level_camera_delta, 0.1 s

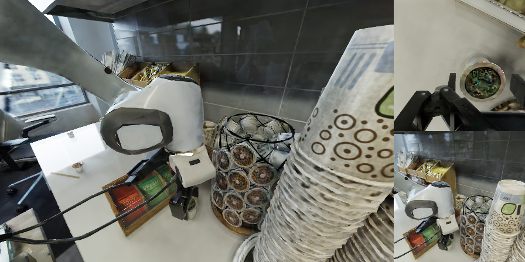R -28 377 260, 1 100 -1, 38 0 92, 69. Camera 414, -1 47 88, 100 2 0

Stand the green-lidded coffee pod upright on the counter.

R496508500501497501499
